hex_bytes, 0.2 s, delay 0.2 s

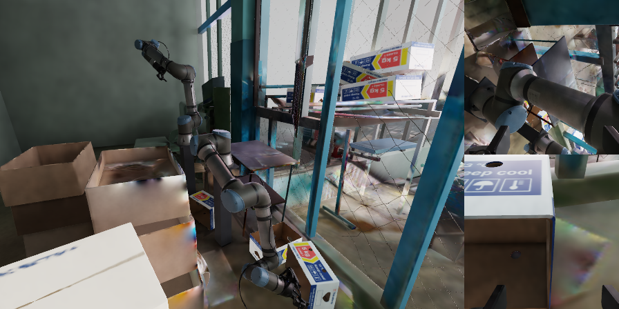R 364 1038 785, 81 58 13, 15 0 -99, 88. L -563 -3 2061, 72 66 -22, 68 -74 -2, 88. Camera 1173, 0 34 94, 100 0 0

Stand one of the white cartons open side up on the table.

81C7FE89580080080032D800800800800800800000
